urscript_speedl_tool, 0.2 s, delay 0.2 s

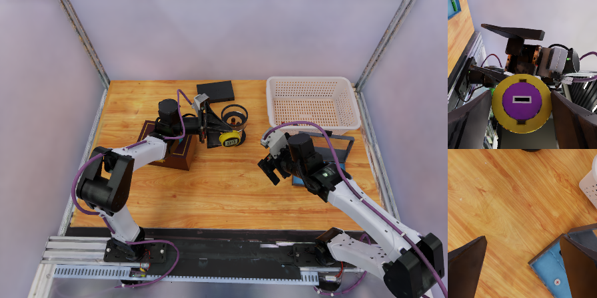R 153 805 425, -44 62 64, 69 -22 69, 81. L 2 725 478, 100 3 5, 3 -100 2, 65. Camera 976, -1 86 50, 100 2 0

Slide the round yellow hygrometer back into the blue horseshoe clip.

speedl(in_tool([0.061, -0.076, -0.004, -0.19, 0.29, 0.18]), a=5) # right
rq_move(8) # right
speedl(in_tool([0.000, 0.000, 0.000, 0.00, 0.00, 0.00]), a=5) # left
rq_move(181) # left
